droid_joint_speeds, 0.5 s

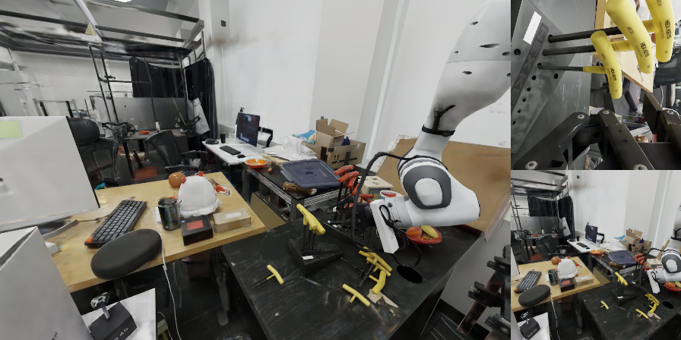R joints -13 41 0 -133 150 122 -78, 574 -38 177, 86 24 -46, 48 -5 88, 34. Camera 329 530 569, 71 -61 -36, -65 -76 1

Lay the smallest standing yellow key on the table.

[-0.08, 0.42, 0.06, 0.13, 0.17, -0.71, -0.20, 0.61]
